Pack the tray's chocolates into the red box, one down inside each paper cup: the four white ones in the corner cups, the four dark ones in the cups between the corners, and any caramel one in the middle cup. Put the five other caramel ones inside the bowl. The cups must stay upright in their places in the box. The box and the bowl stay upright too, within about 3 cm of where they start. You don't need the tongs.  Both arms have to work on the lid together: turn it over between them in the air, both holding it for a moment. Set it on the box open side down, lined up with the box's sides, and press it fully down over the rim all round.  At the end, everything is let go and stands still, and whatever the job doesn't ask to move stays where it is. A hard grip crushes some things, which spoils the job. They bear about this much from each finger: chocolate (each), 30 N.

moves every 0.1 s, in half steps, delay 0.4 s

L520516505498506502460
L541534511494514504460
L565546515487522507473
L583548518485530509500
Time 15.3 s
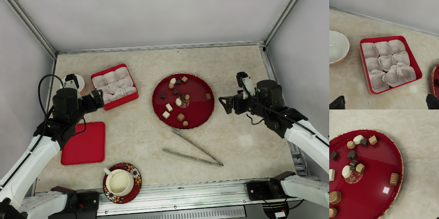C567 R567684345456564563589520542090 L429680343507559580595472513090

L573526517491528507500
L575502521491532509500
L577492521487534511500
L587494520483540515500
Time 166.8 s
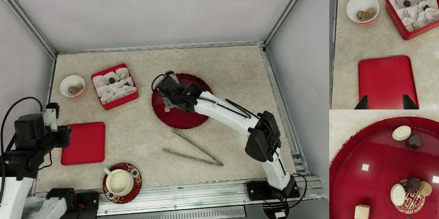C567 R515701355491585551594490533041 L411679308499579561600500501037

R538506503482444473500
R537500509484444475500
R533496510484444477500
R532504508484444475500
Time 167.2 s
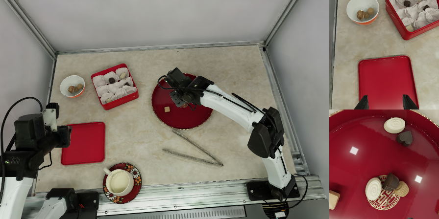C567 R522703356494590543581479555041 L411679308499579561600500501037

R534512504482444473500
R536522504480444471500
R538532503476444468500
R540542505474444468500
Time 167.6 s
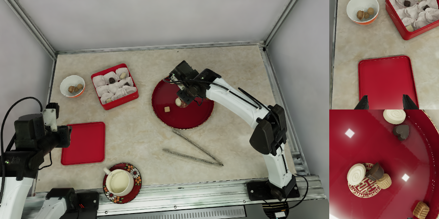C567 R528700358495593537563474573041 L411679308499579561600500501037

R542552503472444466500
R546556499472444464500
R548554499472444466500
R550554499472444466500
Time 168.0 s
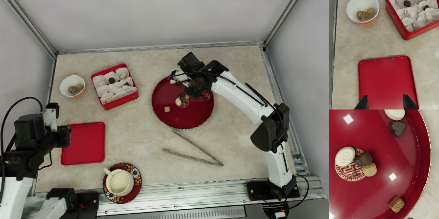C567 R533696361497594533541471586041 L411679308499579561600500501037

R556560504474448468500
R558566504476456470500
R554568504478462472500
R548574499480474477500
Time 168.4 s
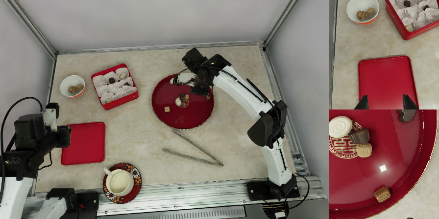C567 R540698362504596526515473595041 L411679308499579561600500501037

R538572497481482483500
R530570496483488485500
R524560500489492489500
R520552503490494493500
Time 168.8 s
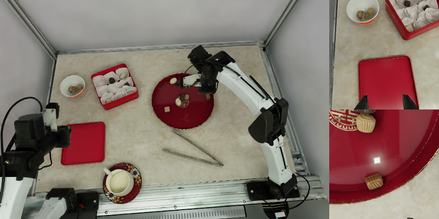C567 R547701364509597523495478597041 L411679308499579561600500501037

R520552503490496493500
R520544505492496493500
R518540505494496496500
R514540501492496495500
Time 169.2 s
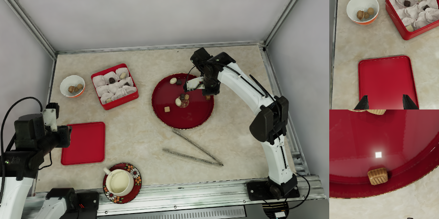C567 R551706363513597519490483598041 L411679308499579561600500501037

R510532501494498496500
R506522502
R504522500
R504522500
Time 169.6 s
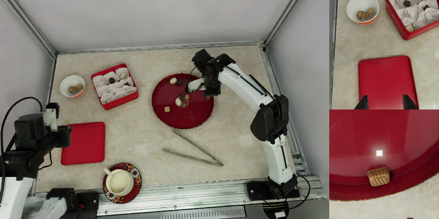C567 R553710363514597517489484598041 L411679308499579561600500501037

R506522498494498498500
R506522498494498498500
R506522498494500498500
R502520498
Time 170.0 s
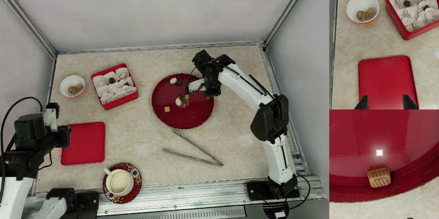C567 R553710364514597518489484598041 L411679308499579561600500501037

R500518496
R498516496
R498512496
R498506498
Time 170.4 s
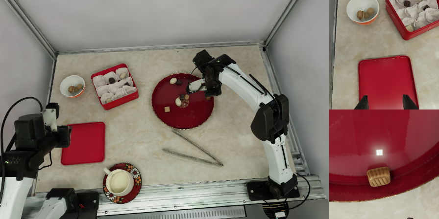C567 R554710364514597517488484598041 L411679308499579561600500501037

hold
hold
hold
hold
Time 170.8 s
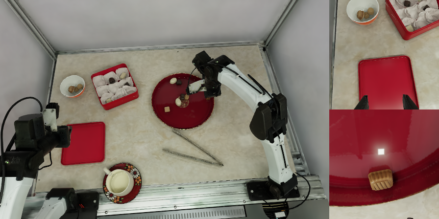C567 R554712364516598516488486598041 L411679308499579561600500501037

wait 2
R496520502
R496538504
R496546504
R496552504
R493546508
R493538510
R493532508
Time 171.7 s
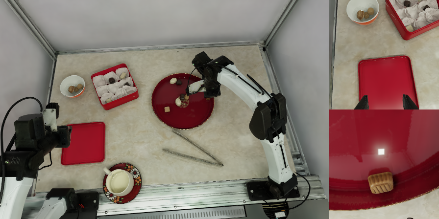C567 R554715364516598515488487598041 L411679308499579561600500501037

R496528506
R496526504
R496526504
R496526504
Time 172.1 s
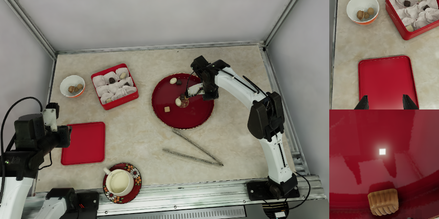C567 R554721364516598515488487598041 L411679308499579561600500501037

R498524502
R498518502
R500512500
R498508500502500500495
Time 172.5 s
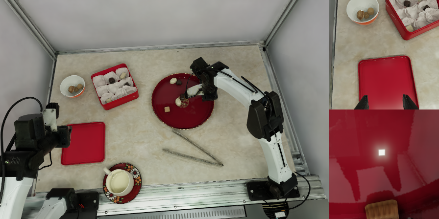C567 R554724365516598515488486598041 L411679308499579561600500501037

R500506500502500500495
R500506498500500500494
R500504500500500500494
R500502500500500500495
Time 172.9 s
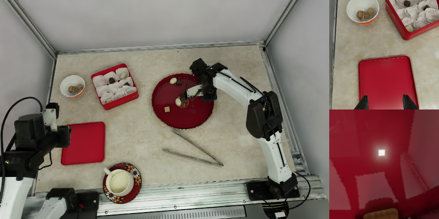C567 R553726365516598516488486598040 L411679308499579561600500501037

R500502500500500500494
R500502500500500500494
R500502500500500500494
R500502498500500500494
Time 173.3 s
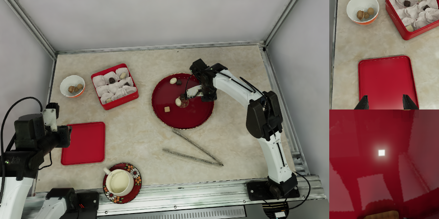C567 R554726365516598516488486598032 L411679308499579561600500501037

R500502500500500500495
R500502500500500500495
R500502500500500500507
hold
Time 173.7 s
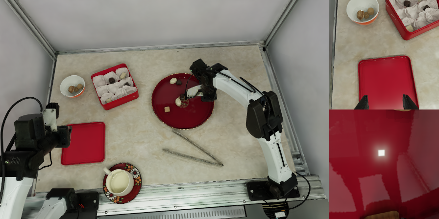C567 R553726365516598516488486598030 L411679308499579561600500501037

hold
hold
R500476498
R498450496
R489414487500498500500
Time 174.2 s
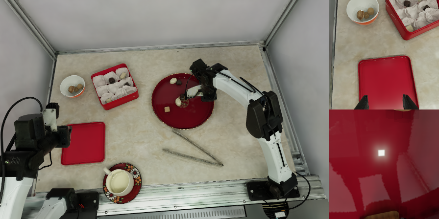C567 R553726365516598516488486598030 L411679308499579561600500501037

R475380482500496502500
R454376469500492502500
R439390450498488502500
R440416434494488500500
R443442424492490499500
R443454424492492499500
R445462430492494501500
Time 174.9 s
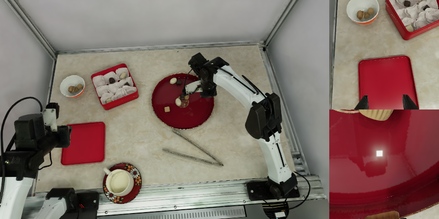C567 R548713364514597518485484598030 L411679308499579561600500501037

R441464430494492504500
R437470429494492504500
R441484430492492501500
R441494428492490501500
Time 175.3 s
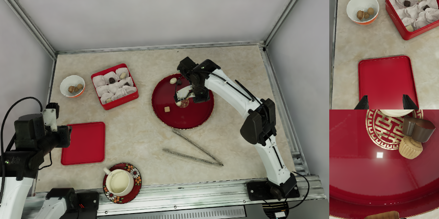C567 R538709353514598514477489597030 L411679308499579561600500501037

R443506428492490499500
R451512430492490499500
R468536448490494493500
R484554467489498491500
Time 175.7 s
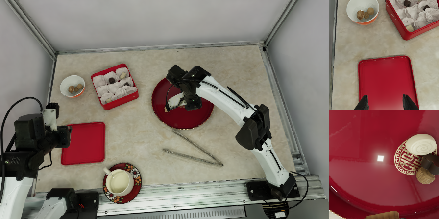C567 R528708344512598513471491595030 L411679308499579561600500501037

R495562484489502489500
R501544492493502491500
R500528496
R498516500
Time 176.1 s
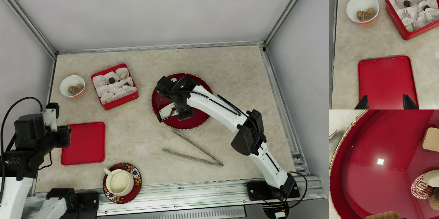C567 R521712335513599510465495594030 L411679308499579561600500501037

R498514500
R498512502
R496506504
R496504504
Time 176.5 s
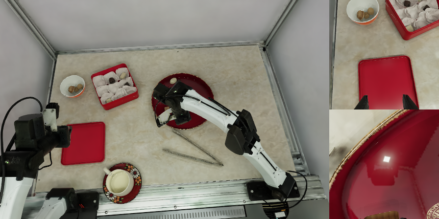C567 R521721334517598507465500594030 L411679308499579561600500501037

R496504502
hold
R496496502
R498500502
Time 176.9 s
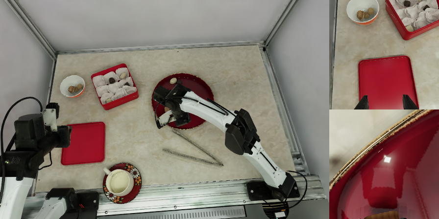C567 R522725334517598507465500594030 L411679308499579561600500501037

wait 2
R498500500500502502514
R498500500500502502508
R498496500500502502505
R498492500
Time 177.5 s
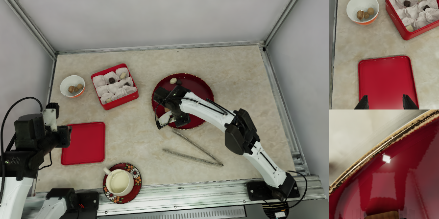C567 R522726334517598507465500594030 L411679308499579561600500501037

R500490500
R500490498
R500490500
R500490500
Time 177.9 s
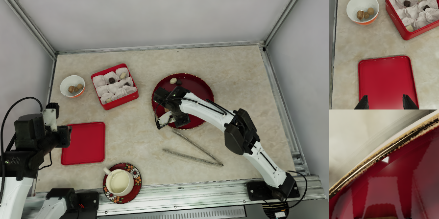C567 R521727334516598507465499594039 L411679308499579561600500501037

R500490500
R500492500
R498492502
R498492502
R498494502
hold
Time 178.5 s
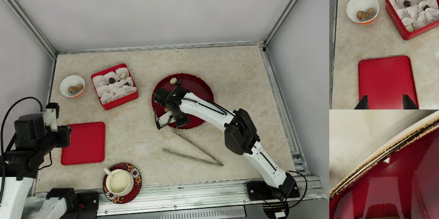C567 R521727334516598506466500594039 L411679308499579561600500501037

hold
hold
R500484500 L513516515500506500505
R500470498 L528532530500512500505
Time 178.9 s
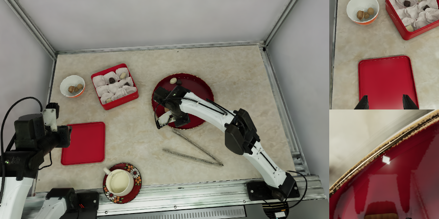C567 R521726334516598507466499594039 L411679308499579561600500501037

R500448500 L547544549498520500500
R500432500 L556550558496524500500
R504434498 L552546554494522502500
R508430499502502504500 L554534554496524502500
R514428501503502508500 L559520550498526502500
R512428503505502510500 L553508546500524502500
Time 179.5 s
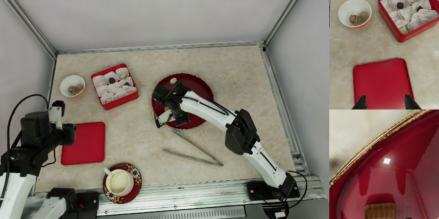C567 R520720334515599508466498594039 L417683313504580560600500493041

R506430530508508525500 L563502550498528502500
R504444554510512533500 L570496555500530502500
R502468554508512531500 L563494546500528500500
R497486566506512534500 L569500543498530502500
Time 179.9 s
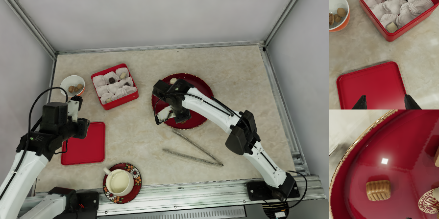C567 R520712335512599509466496594039 L425691319509584553598501481041

R489494567503510538500 L572502537496530502500
R486492559503508538500 L570500535496528502500
R484484561503506542500 L576506531494530502500
R485478565505506544500 L576508527492530503500
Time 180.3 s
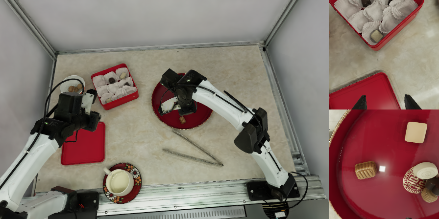C567 R523706342502599510475490596039 L434692326514586549595502469041

R482474559505504542500 L573506523492528503500
R484476561505506542500 L579510517490530505500
R484478563505506544500 L580514509488530505500
R482478557505504542500 L572512505488528505500
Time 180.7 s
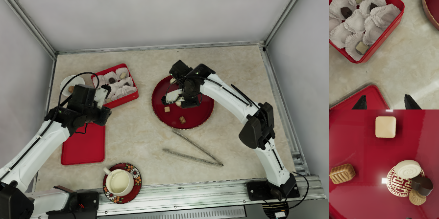C567 R524707350488599508484490598039 L445693333519588545590503457041

R486478563505506544500 L578516501486530505500
R485474571505508548500 L578516497485530507500
R482476561505506544500 L566512497487526507500
R487488571503508544500 L571514493487526507500
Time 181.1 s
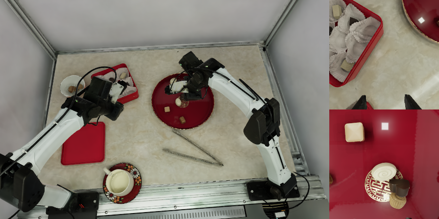C567 R525708358473596508492489599039 L457695337523589539583503445041

R489504577503510546500 L569516489485526507500
R487512567501508540500 L557514488487522507500
R493536574502510532500 L557516486487522507500
R495564572498510526500 L554516480487522507500
